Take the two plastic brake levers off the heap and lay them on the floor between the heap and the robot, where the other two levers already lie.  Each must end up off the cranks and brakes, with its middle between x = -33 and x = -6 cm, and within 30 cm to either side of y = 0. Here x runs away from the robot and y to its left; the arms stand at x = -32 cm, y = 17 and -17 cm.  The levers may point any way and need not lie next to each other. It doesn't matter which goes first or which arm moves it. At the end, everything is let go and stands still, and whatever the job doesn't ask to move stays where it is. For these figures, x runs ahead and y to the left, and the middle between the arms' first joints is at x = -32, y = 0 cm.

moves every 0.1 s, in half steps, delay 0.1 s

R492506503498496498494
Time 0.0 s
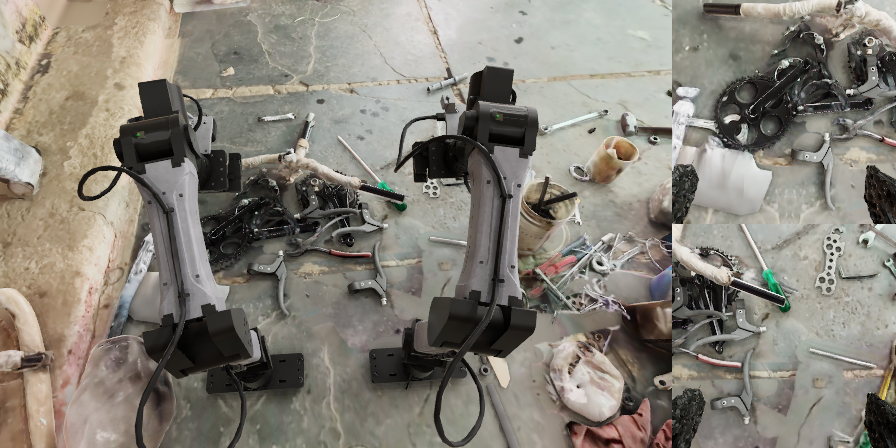C558 R553641370499589545600499503094 L442642362497588548600499509094

R483512506498492498494
R460528514495480493491
R443540522493470489494
R430550532490454481491
R427556538489446477494
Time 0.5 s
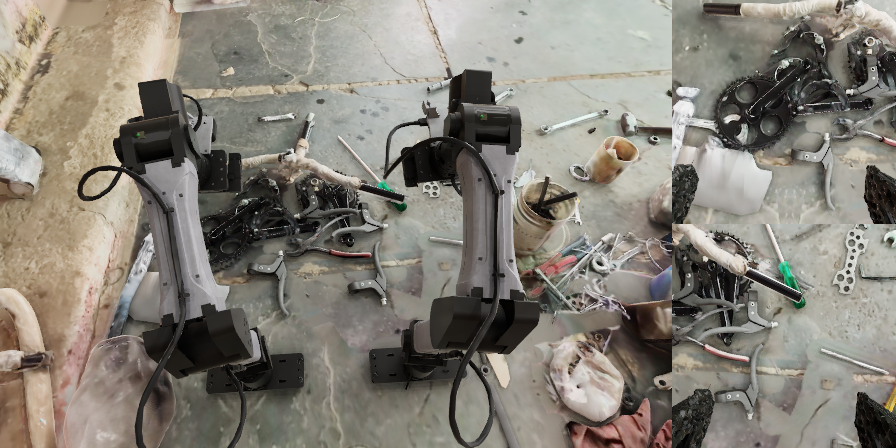C558 R547645371496591541599499512083 L442642362497588548600499509094

R429558540489438473491
R433558537489434471494
R438554533489432471491
R438552531489428471494
R440548531489426471491
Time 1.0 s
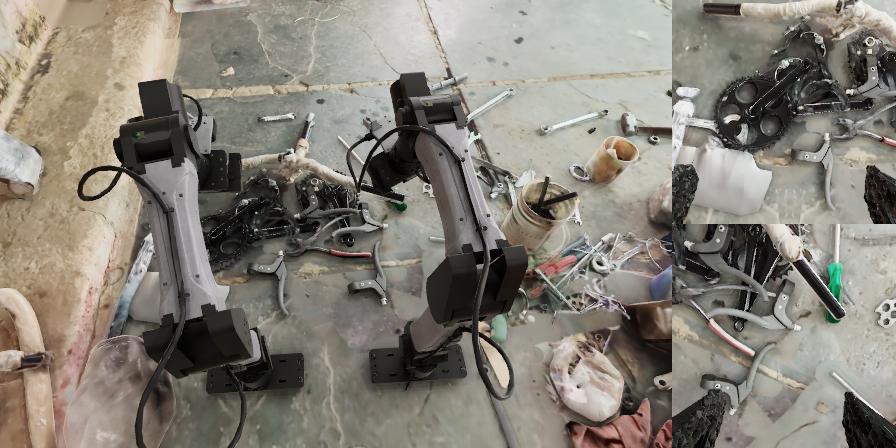C558 R530658378495596527584489553068 L442642362497588548600499509094

R440540531491426471494
R440534531491426471491
R441538527489424471494
R441544524485424470491
R444550516483424470493
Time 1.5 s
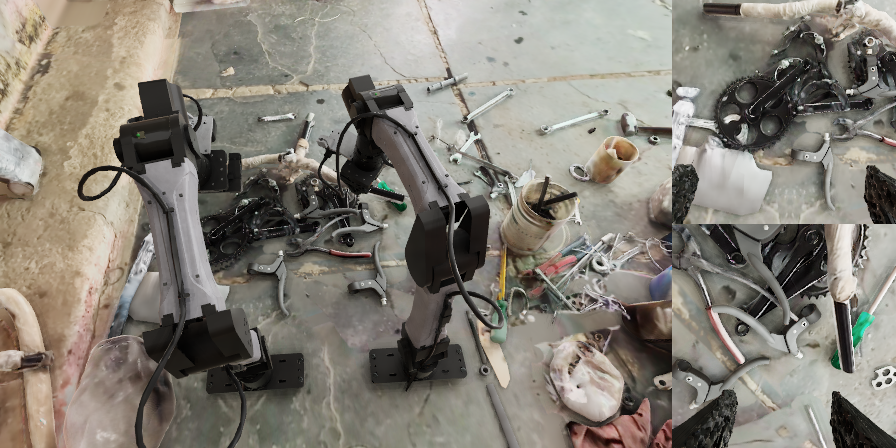C558 R515669386500598519549483586055 L442642362497588548600499509094

R444554512482424468491
R445558508480424467494
R447564508478428467491
R449570508478432467494
R462570502481446472491
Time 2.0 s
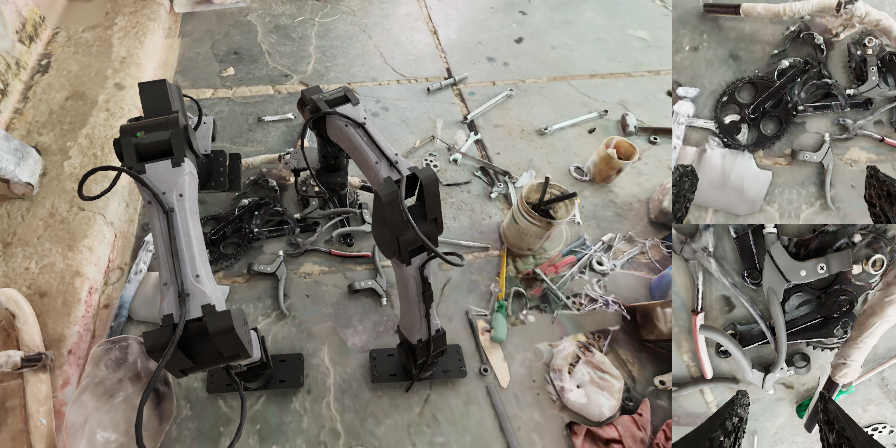C558 R499682392508599513503486599041 L442642362497588548600499509094

R472566497483458476494
R489550493486472482491
R496536498491484489494
R502520496495490491500
R500510496497494494500
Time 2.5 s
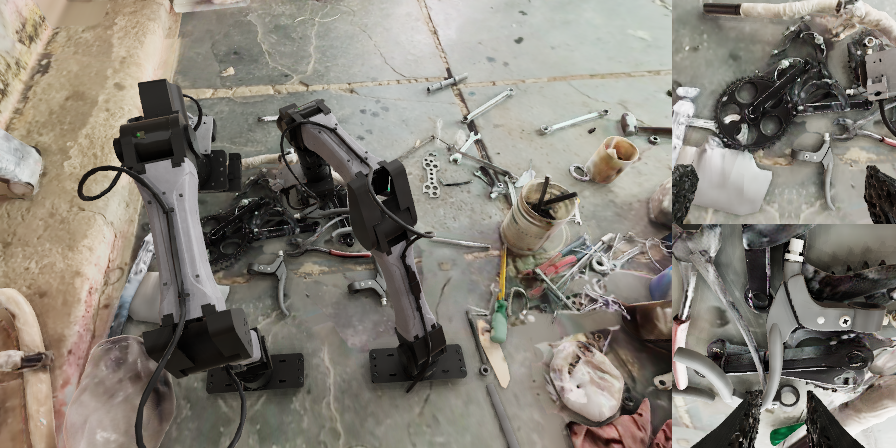C558 R494693393515598509482494598028 L442642362497588548600499509094

R503510492497496494500
R503510490495496493500
R503510490495496493500
R503510488495496493500
R503510488495496493500
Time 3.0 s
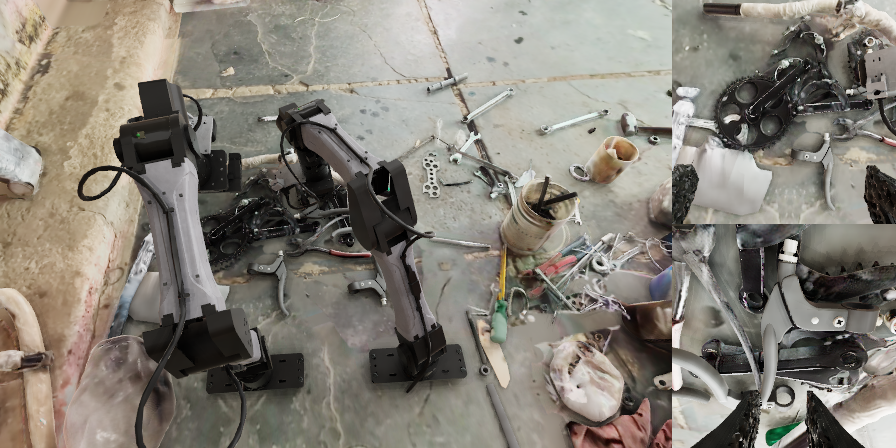C558 R493693394515598510481493598028 L442642362497588548600499509094

R503508488495496493500
R505508491494498495500
R507504491494500495500
R507500493
R507498493
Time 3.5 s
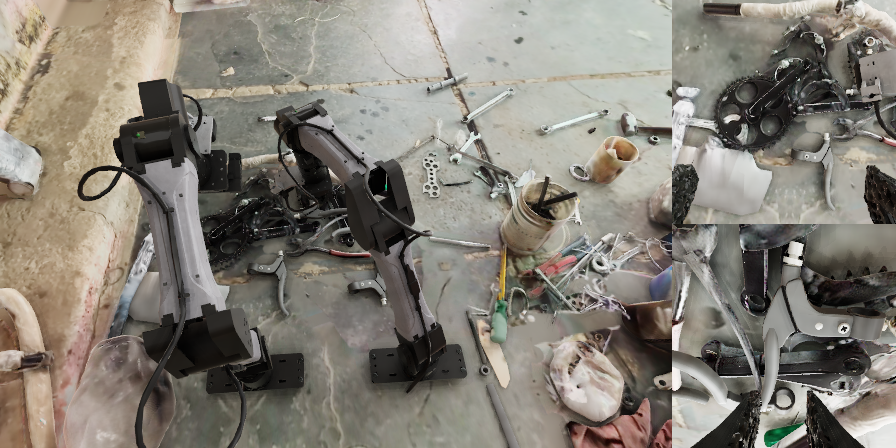C558 R493695394517598509480494598028 L442642362497588548600499509094

R505496494
R502496498
R502496500
R500496502
R500496502
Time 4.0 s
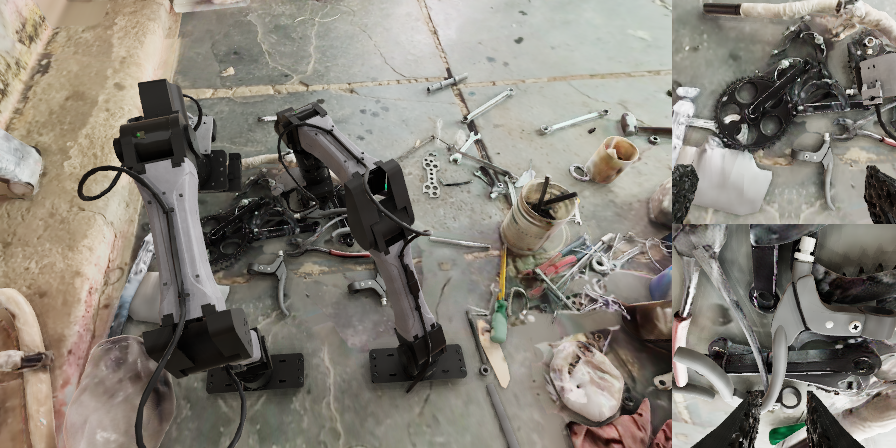C558 R494695392518598507479497598028 L442642362497588548600499509094

R500496504
R500496504
R500496504
R500496504
R500496504
R500498502
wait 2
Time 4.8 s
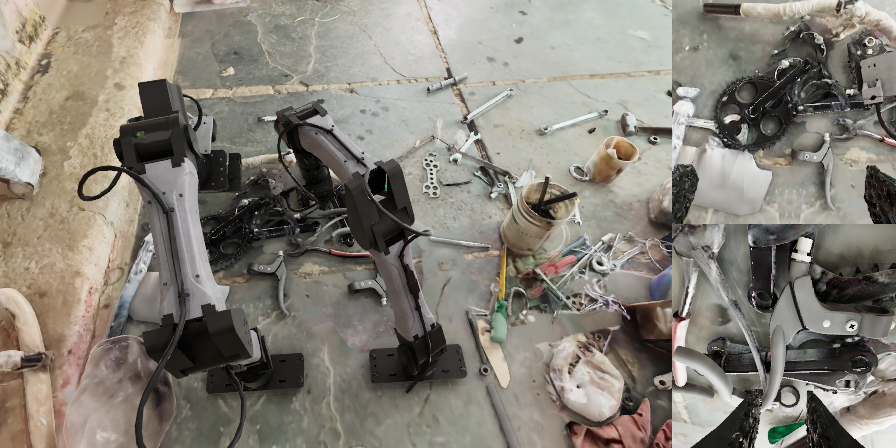C558 R494694393518598508479496598028 L442642362497588548600499509094

hold
R502514500
R504526498
R506554499
R506576501504500502500
R501576510507500505500
R496562520511500509500
R491536529515500512500
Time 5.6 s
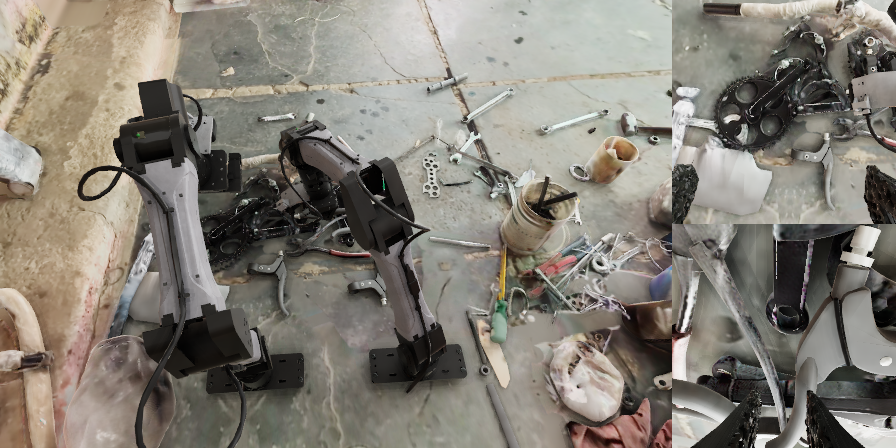C558 R497707389522598502480503598028 L442642362497588548600499509094

R491530527513500510500
R494524521511500507500
R494526519509500507500
R494526519509500507500
R494528519509500507500
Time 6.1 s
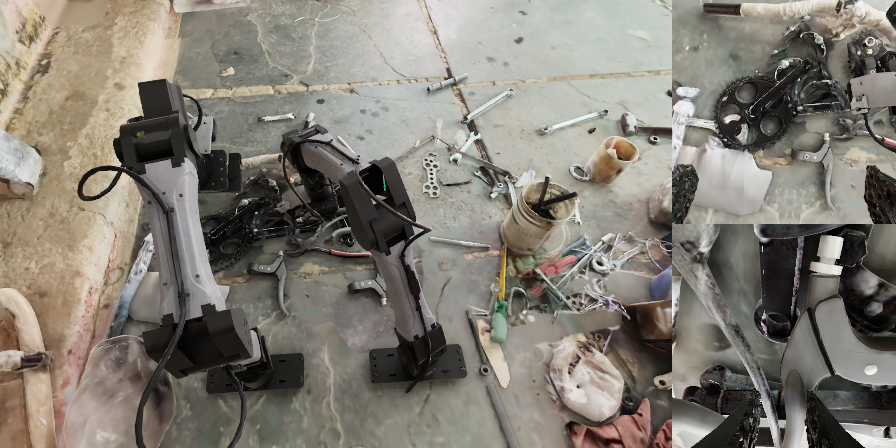C558 R497708390521598504480500598028 L442642362497588548600499509094

R494526519509500507500
R494526519507500507500
R494524519507500507494
R494524519507500507494
R494524517507500505495
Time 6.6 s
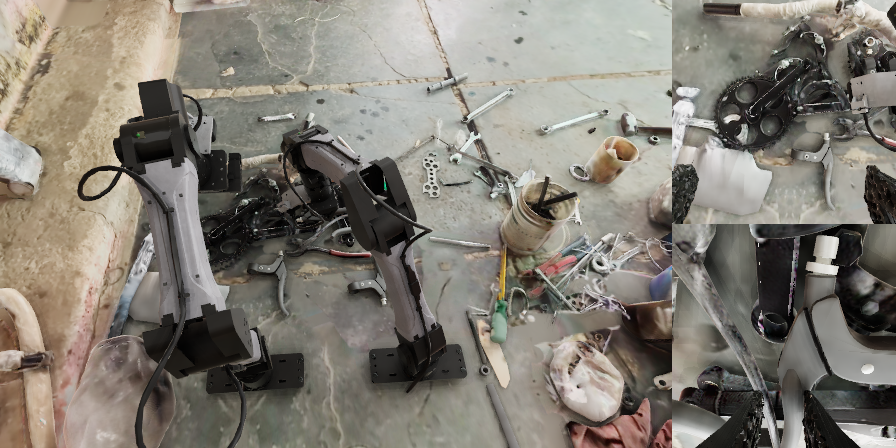C558 R496708390520598505480499598024 L442642362497588548600499509094

R494522513506500505500
R494522513506500505477
R495522511506500505478
R497522510504500504492
R497520508502500504493
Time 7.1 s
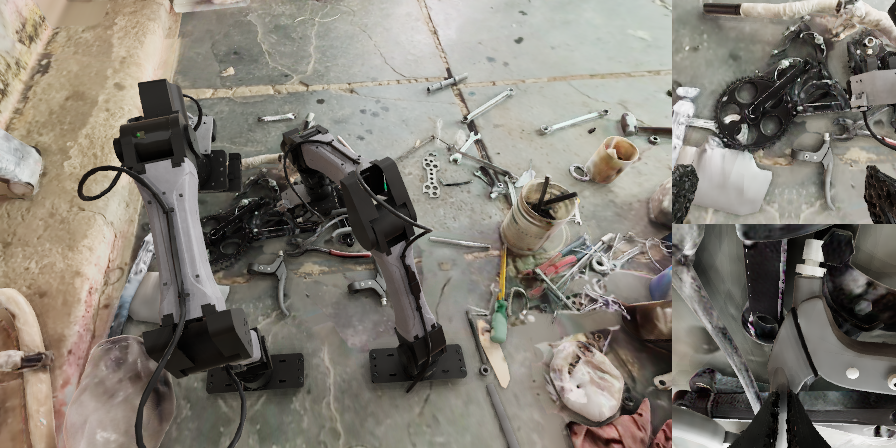C558 R496708391519598507480497598007 L442642362497588548600499509094

R497510508502500504493
R495500507502500504493
R496476504
R494452501
R494424481
R497406457
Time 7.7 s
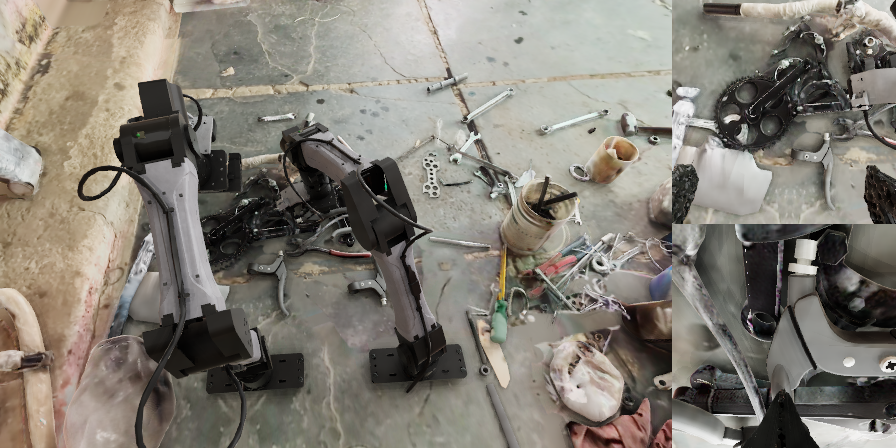C558 R496707391519598507479497598000 L442642362497588548600499509094

R501410436
R499414423506502505500
R496440427
R497464439
R498478464
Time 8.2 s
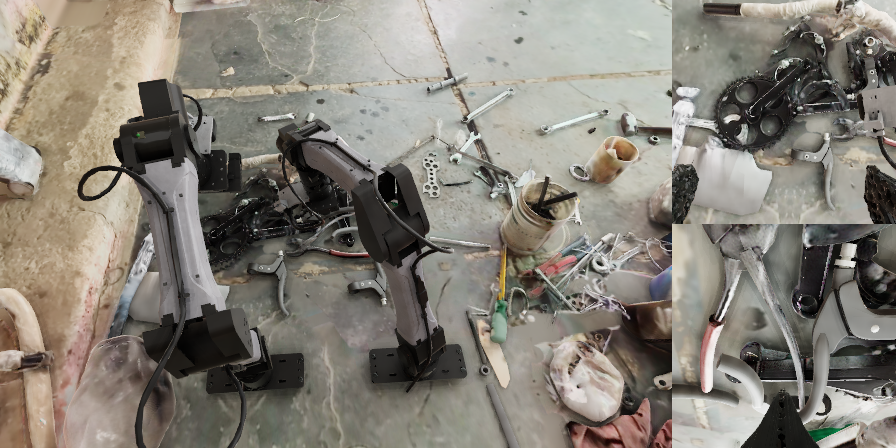C558 R496697383518598508479496598000 L442642362497588548600499509094

R500480478
R498474486
R495472487504502504500
R495472487504502504500
R495472487504502504500
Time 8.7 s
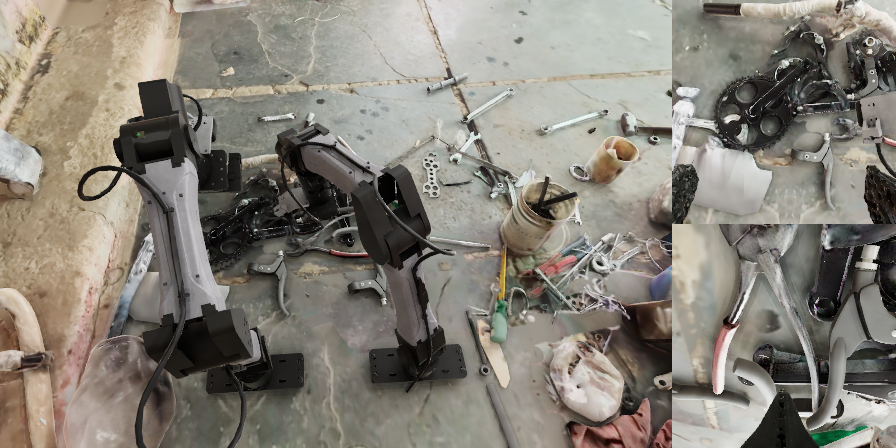C558 R496697380520598507480497598000 L442642362497588548600499509094

R497474490
R499482490
R501494492
R500502496
R500504498
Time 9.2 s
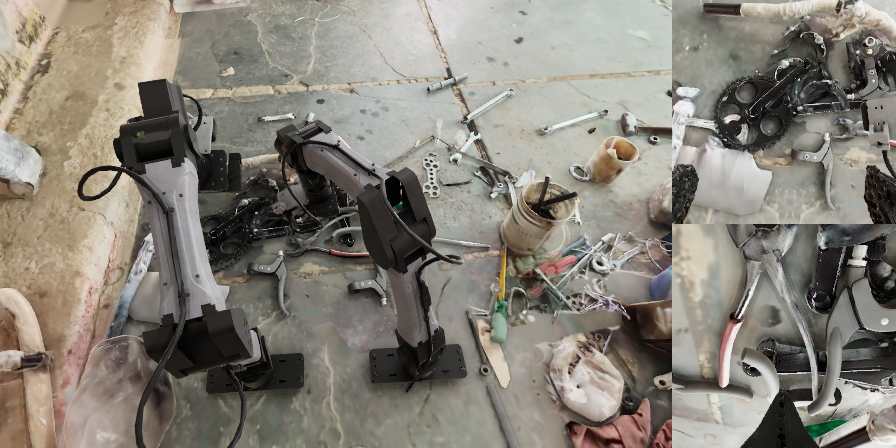C558 R496693379518598509480495598000 L442642362497588548600499509094

R500504500
R500504500
R498504500
R500504500
R500504500
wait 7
R496502504502504502514
R493502507504508502507
R488500515507524507506
R483500522511536511500
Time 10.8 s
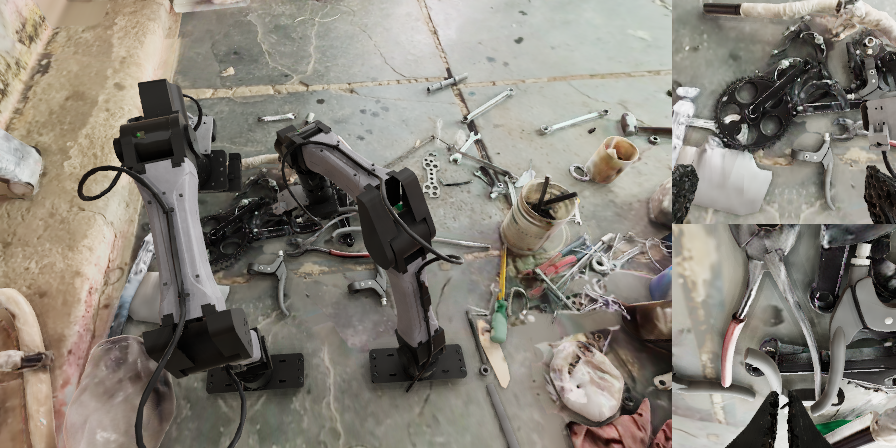C558 R496694379518598508482495598007 L442642362497588548600499509094

R479500530518552516506
R472500537524564521505
R469498543527574525507
R469496545529578527500
R469492547531580530506
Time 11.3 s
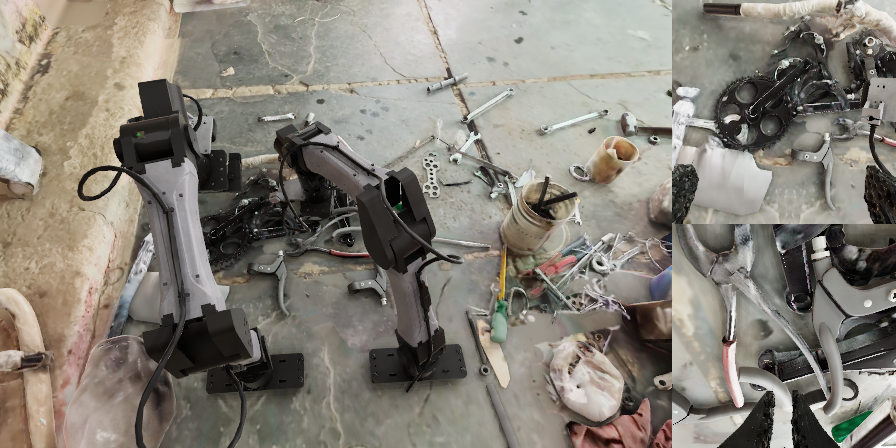C558 R495694381517598511514487598014 L442642362497588548600499509094

R469488547535582530500
R468482549537584532507
R468476551539584533505
R466472554541582531507
R463470556543582531505
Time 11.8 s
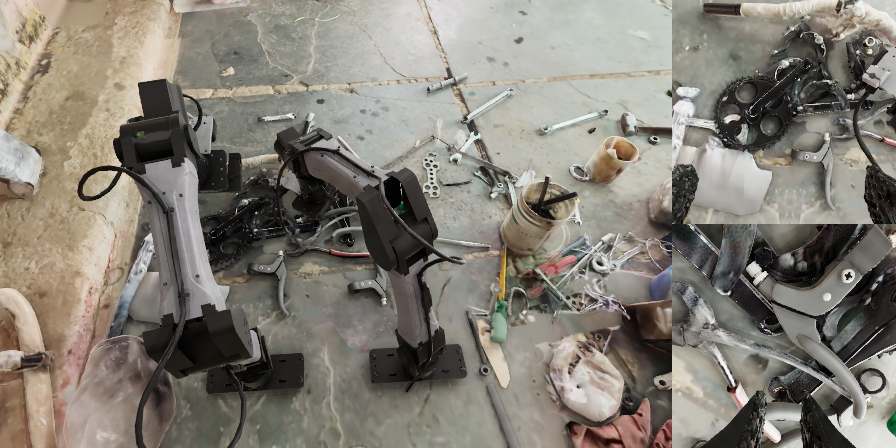C558 R494697384513598515559480578024 L442642362497588548600499509094

R467472557543580527507
R471472559541578525500
R475472560540568523506
R479474560538560520500
R482480556532544516507
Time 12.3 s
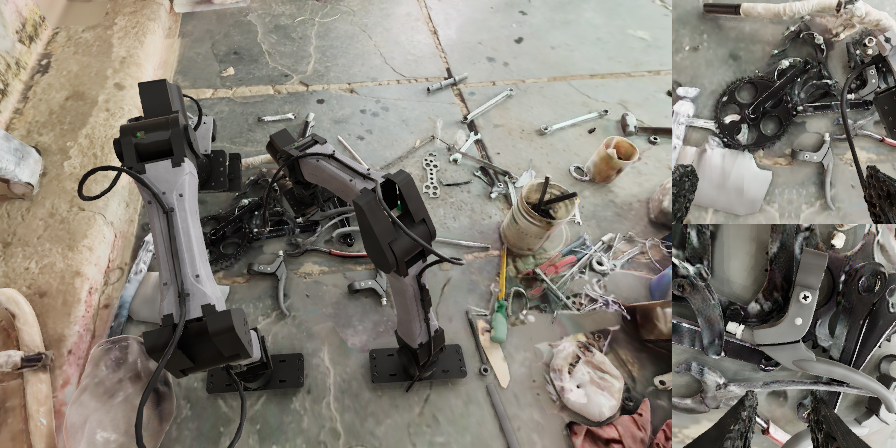C558 R490697388512597523588479543034 L442642362497588548600499509094

R484488553527532511505
R487488547523520509500
R487490543519512506500
R488490539518508504500
R488492537518506502500
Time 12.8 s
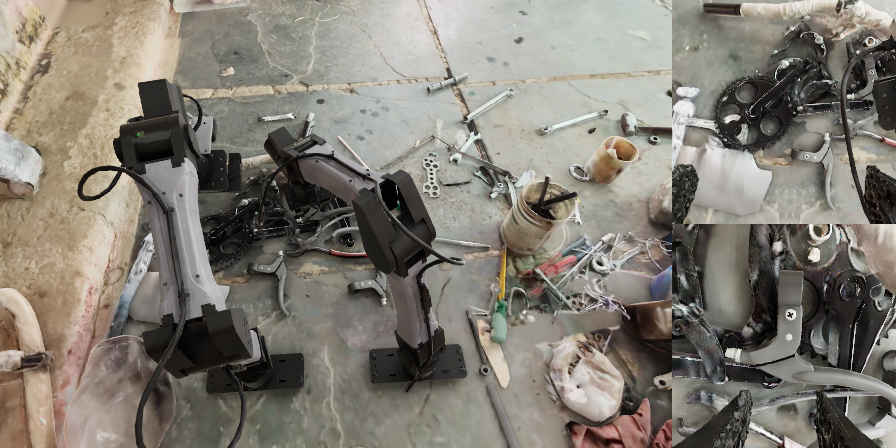C558 R489696390512596527594480529039 L442642362497588548600499509094

R490492537518504502500
R488492537516504502500
R488494531514504502500
R491496523510502501500
R492494517508502503500
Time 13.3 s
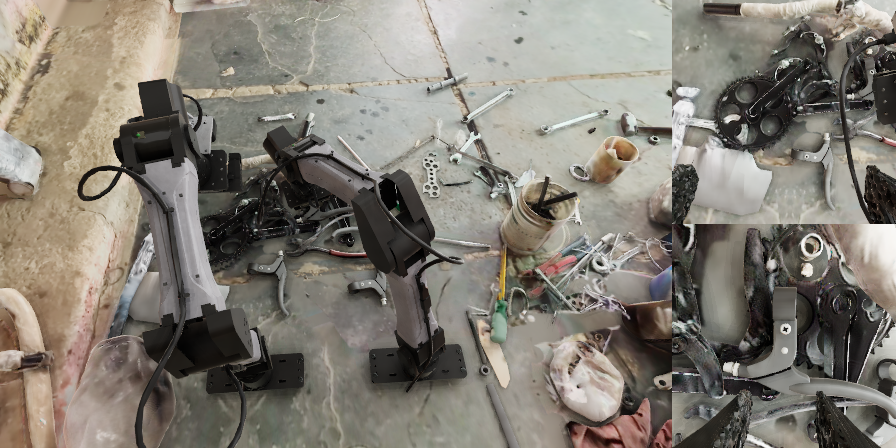C558 R489696393512594532594479526039 L442642362497588548600499509094

R493492511
R495494506
hold
hold
hold
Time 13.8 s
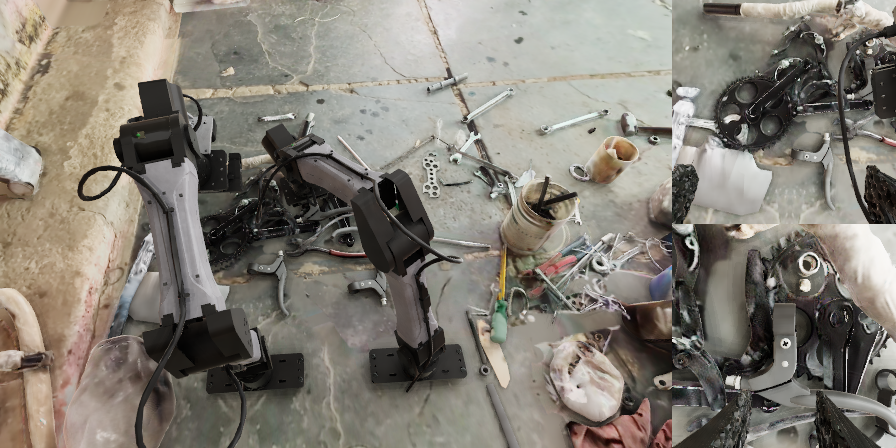C558 R488695395511593535595479525039 L442642362497588548600499509094

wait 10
R502514504
R503526508
R504554521496500502500
R504580533494500503500
R506590533494498503500
R509586531494498503500
R503560523
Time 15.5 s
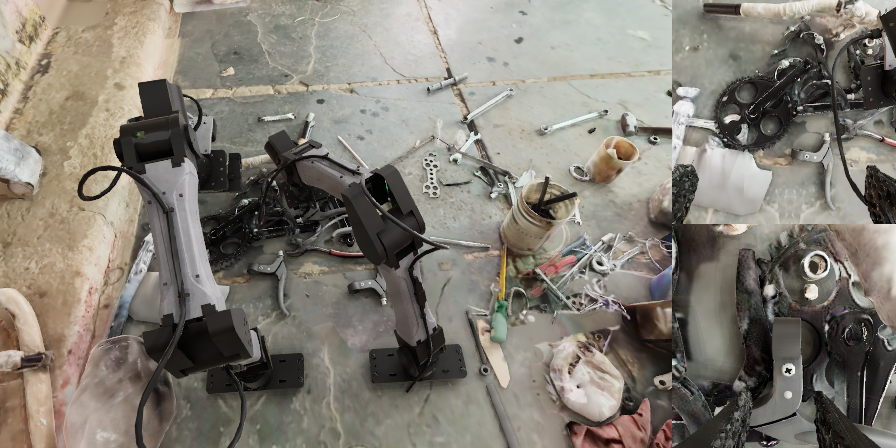C558 R488705398512594533595480524039 L442642362497588548600499509094

R498540518500496504500
R499526510500496504500
R502520504
R504520500
R506520499496496502500
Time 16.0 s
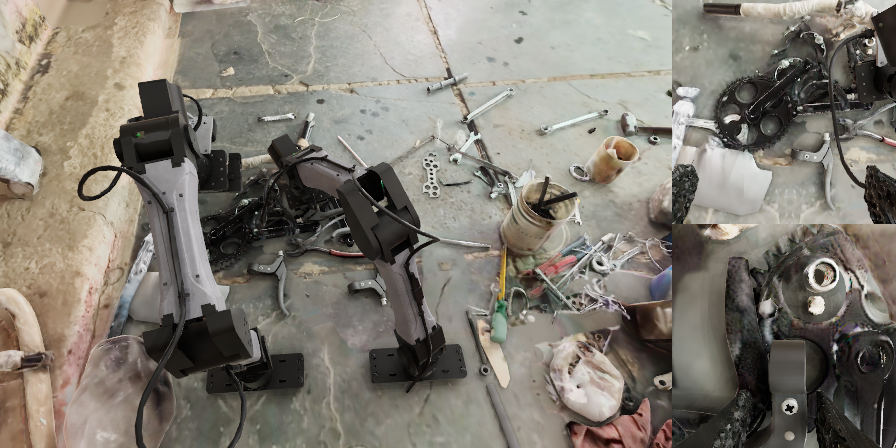C558 R488709401511593534595480523039 L442642362497588548600499509094

R506520499496496502500
R506520497496496502500
R506516499
R502510500
R502510498
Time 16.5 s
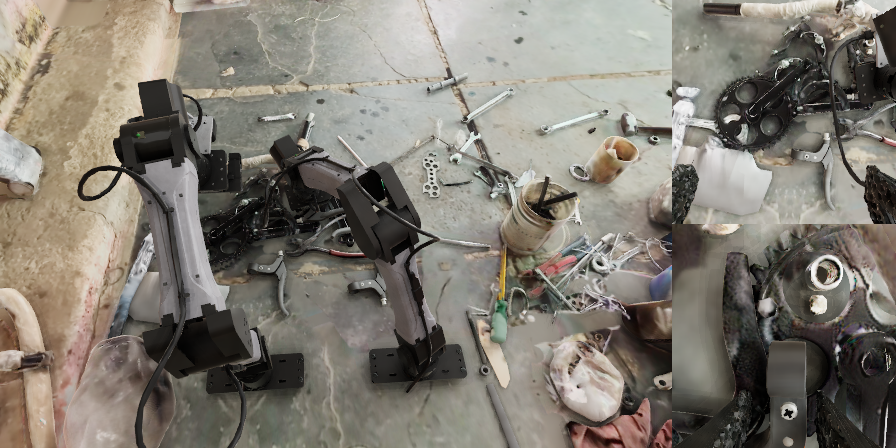C558 R488711401510594533595481525039 L442642362497588548600499509094

R502508498
R502508498
R506508499498500500495
R508508501498500498495
R508508501498500498491
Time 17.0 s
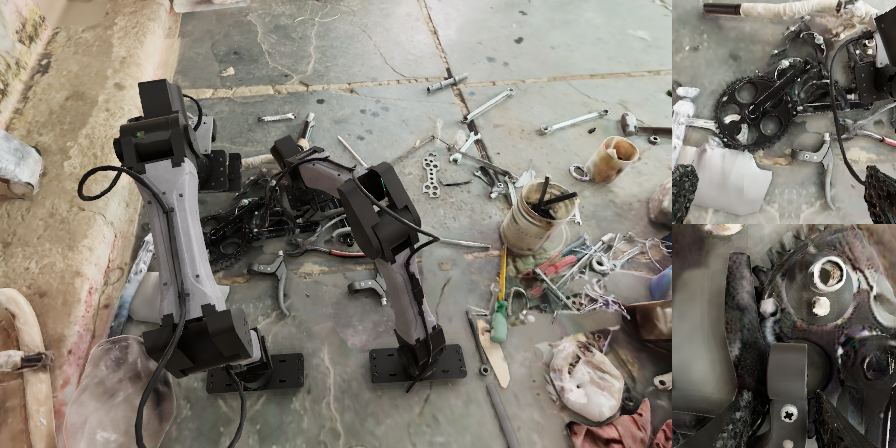C558 R488711401508594533595482526036 L442642362497588548600499509094

R510506501498502496494
R510506499
R512506499
R512506499
R512506499
R512506499498502496493
R512506499498502496493
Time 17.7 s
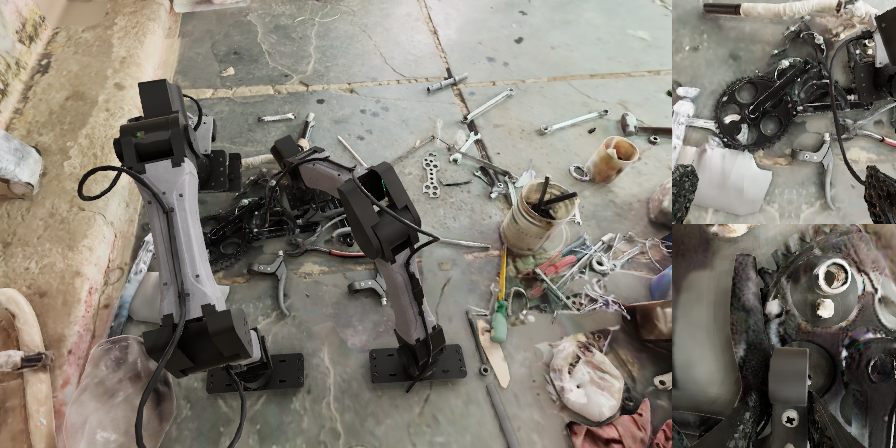C558 R487711401507594533595483526029 L442642362497588548600499509094

R508506499
R503504494
R501502494
R501502494
R501502494498500498476
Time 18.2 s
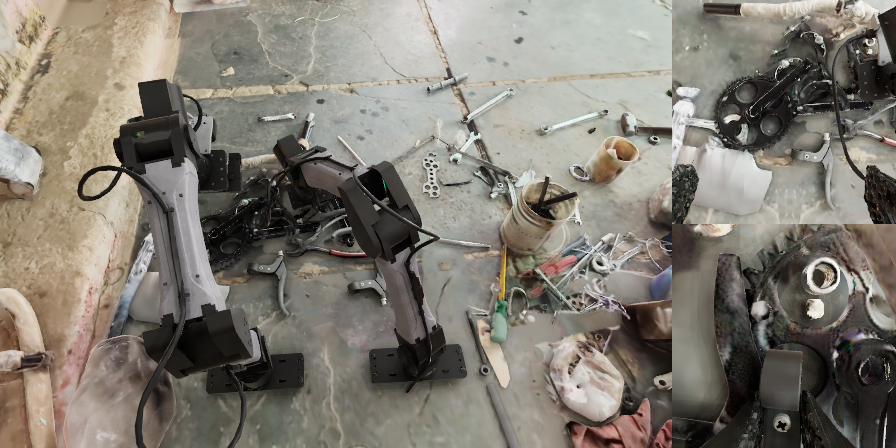C558 R489711402509594533595482525023 L442642362497588548600499509094

R501502494498500498476
R500500496498500500479
R498500496498500500479
R498500496498500500479
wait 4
R500492498
R500482498
R502456496
R505430494
R502402480
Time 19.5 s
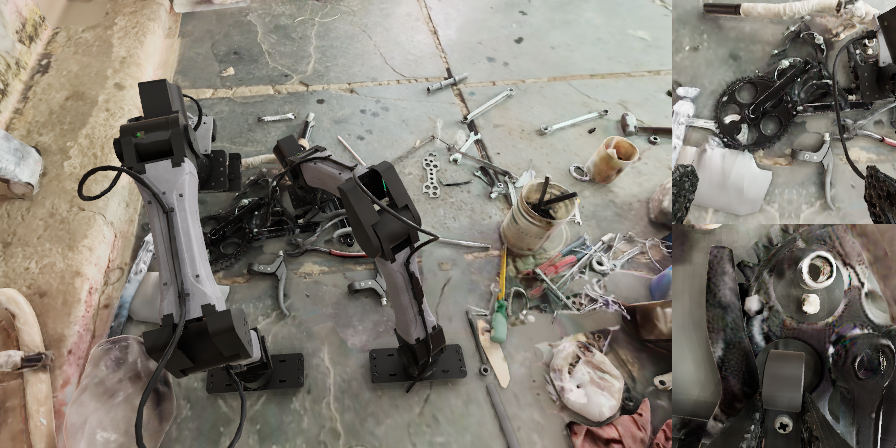C558 R490711401511594531595480525021 L442642362497588548600499509094

R495376469506498505490
R495380455509500507490
R488378448515500512490
R485396456519500514490
R492422463515502512490
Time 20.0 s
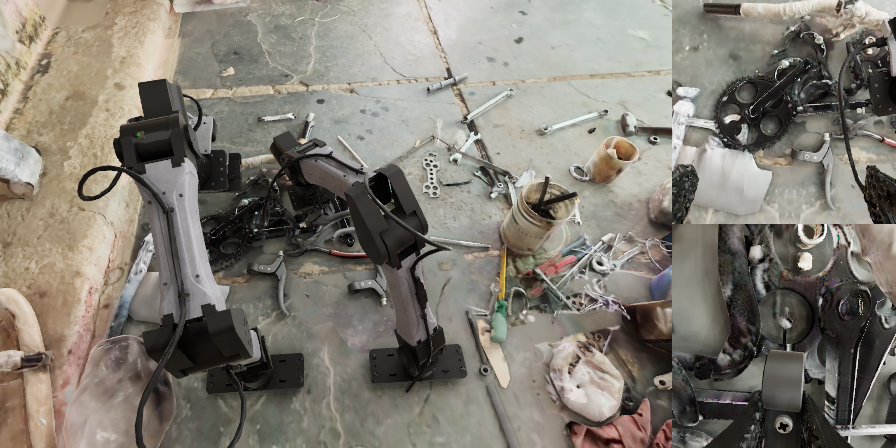C558 R491704394514595526594479527021 L442642362497588548600499509094

R494440483513504510490
R494442497513504510490
R490438503515502512490
R488438503515502512490
R487438505515502512490
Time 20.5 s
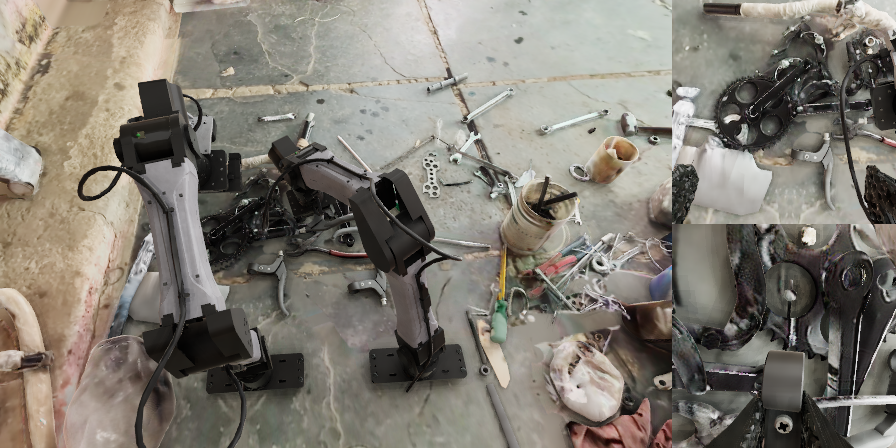C558 R492702389515595526594478527021 L442642362497588548600499509094

R487438505515502512490
R489440505515502512490
R491450505513500510490
R496468504509500507490
R498490504
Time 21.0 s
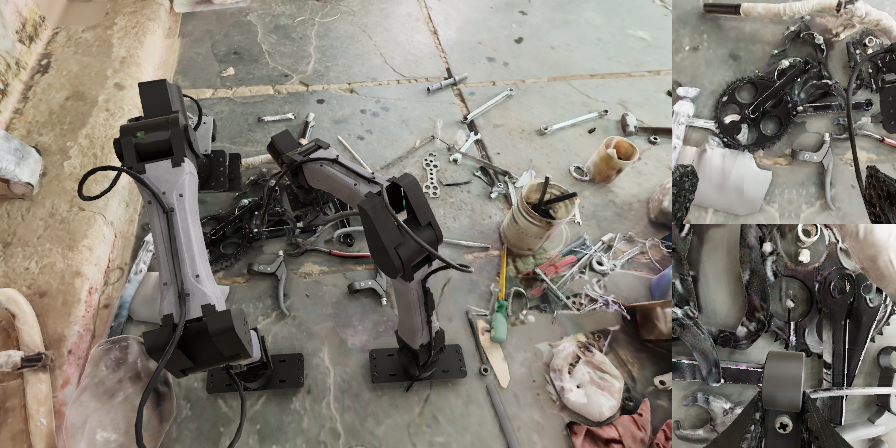C558 R491695389510594532595481525021 L442642362497588548600499509094

hold
R500508500
R500506500
R498504502
R498502504
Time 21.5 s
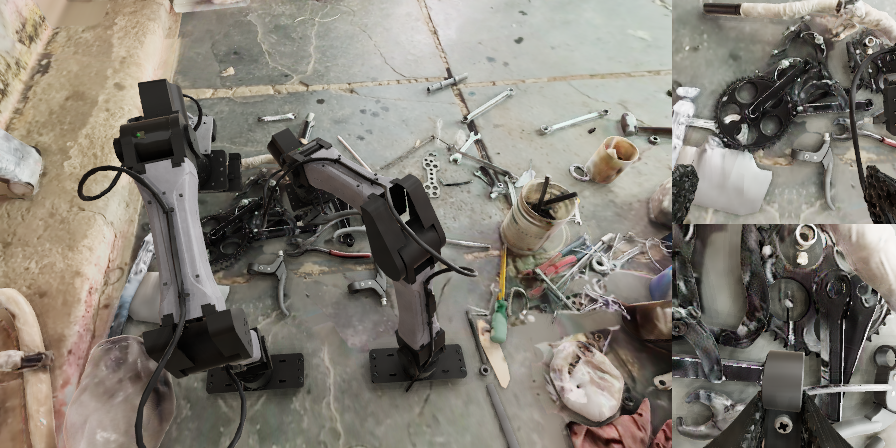C558 R491694389510594532595481525021 L442642362497588548600499509094

R498502504
R498502504
R498502504
R498502504
R498502504
R498502504
R498502504
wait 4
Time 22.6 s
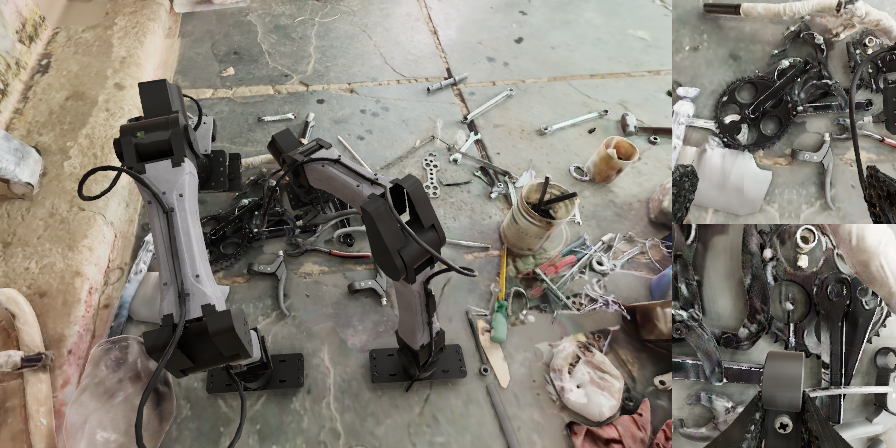C558 R491694389510594533595482525021 L442642362497588548600499509094

R502502486
R503500474
R507496438500502504490
R506480412501506508490
R509468382506510517490
R507464368510514521490
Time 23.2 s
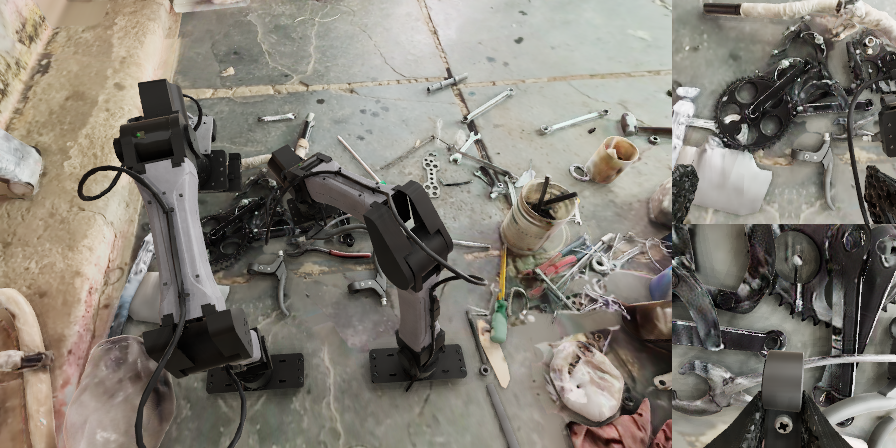C558 R493698381512595529594480526021 L442642362497588548600499509094

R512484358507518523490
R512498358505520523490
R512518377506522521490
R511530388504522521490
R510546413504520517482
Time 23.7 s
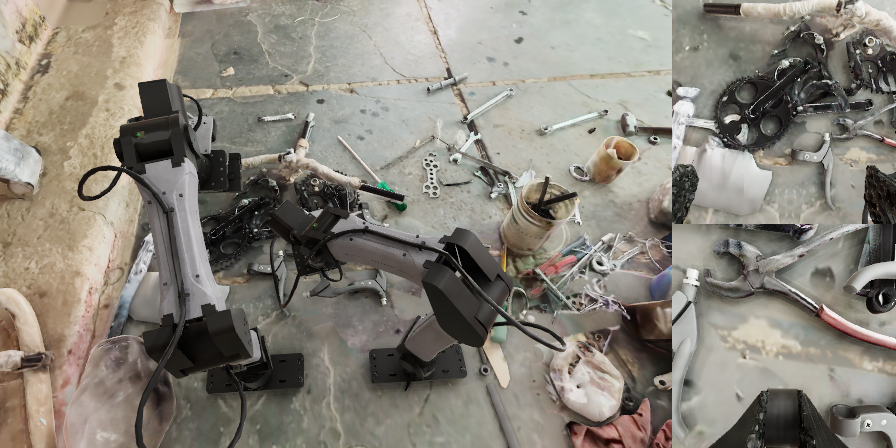C558 R495697351503595532597490523018 L442642362497588548600499509094

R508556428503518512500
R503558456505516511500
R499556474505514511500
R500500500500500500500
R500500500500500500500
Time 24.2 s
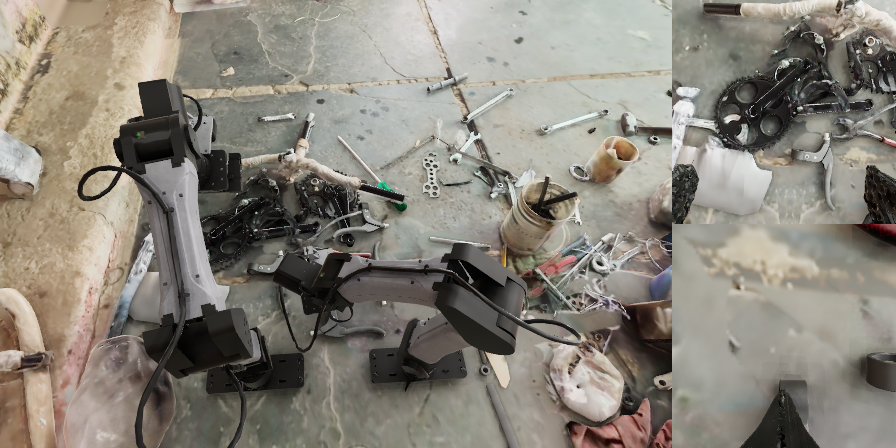C558 R498710335500595531598494518000 L442642362497588548600499509094

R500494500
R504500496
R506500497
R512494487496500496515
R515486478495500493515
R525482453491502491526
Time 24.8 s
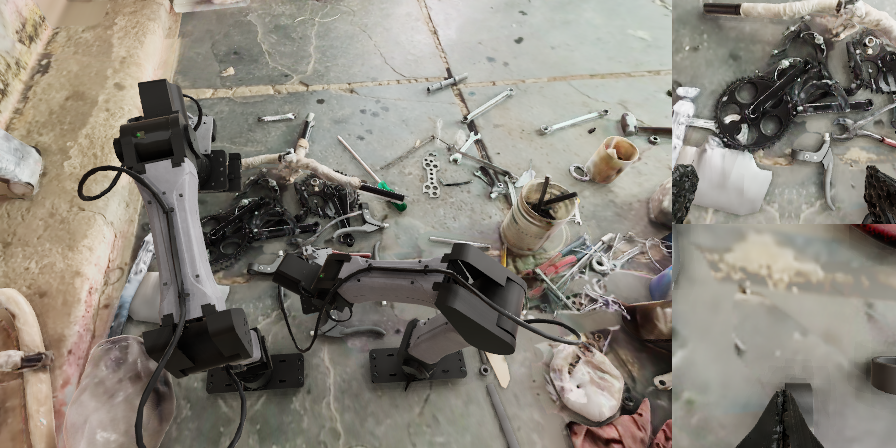C558 R497709335499595532598495518002 L442642362497588548600499509094

R536476432487502488515
R537478436487504488523
R538482448487506488516
R532488467489508489508
R525490477491506493500
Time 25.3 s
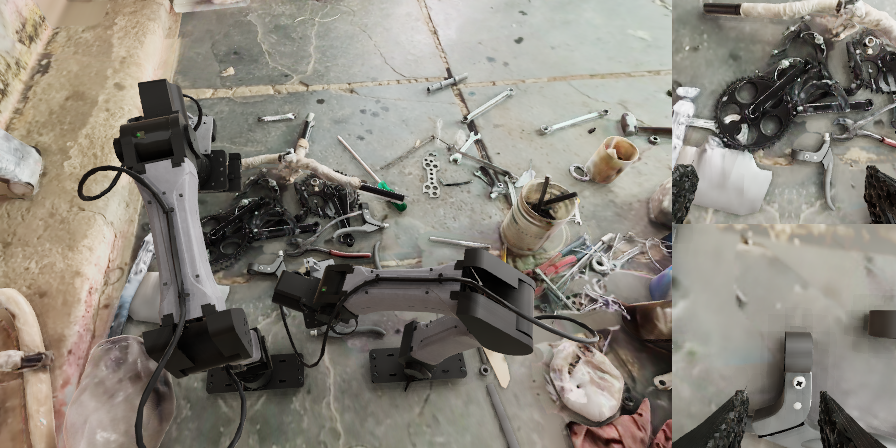C558 R500707326501596529598493520043 L442642362497588548600499509094

R518490484493506495500
R514490485493504495500
R514490485493502495500
R514490485493502495500
R510490487494500497500
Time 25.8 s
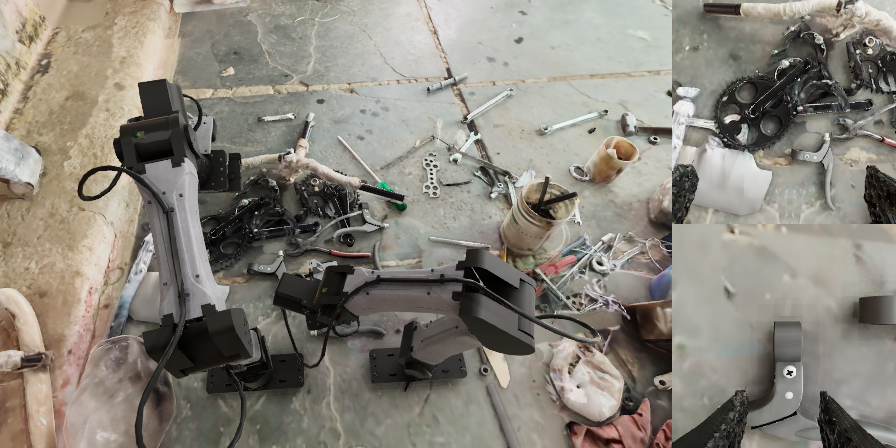C558 R501707325503596528598492517043 L442642362497588548600499509094

R507494491
R505498494
R502500496
hold
hold
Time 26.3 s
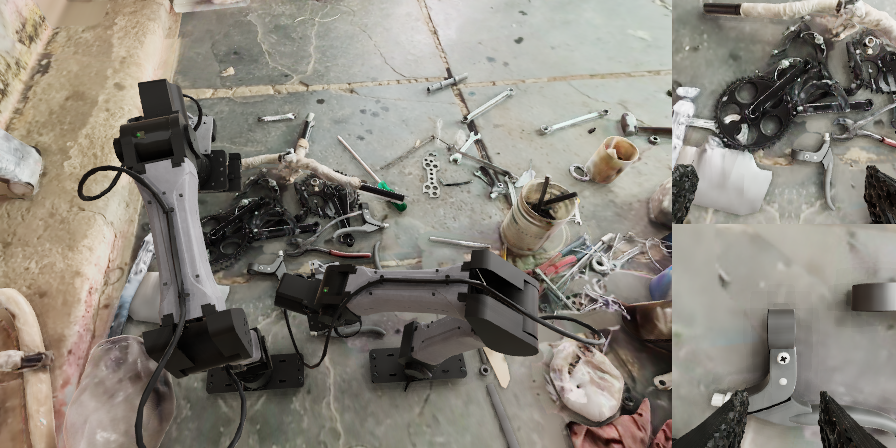C558 R502706324504597525598491518043 L442642362497588548600499509094

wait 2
R499510506498500500500
R499518510
R498538516492498501500
R498556522490496501500
R500566520490494499500
R496566516494492499500
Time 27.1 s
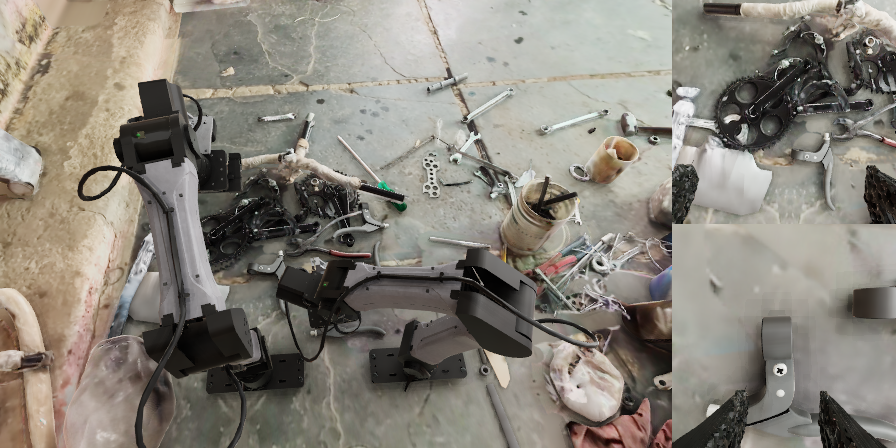C558 R503708325505597522598492516043 L442642362497588548600499509094

R491552511498492504500
R491542511500492504500
R495530509502494504500
R497526508
R502522504
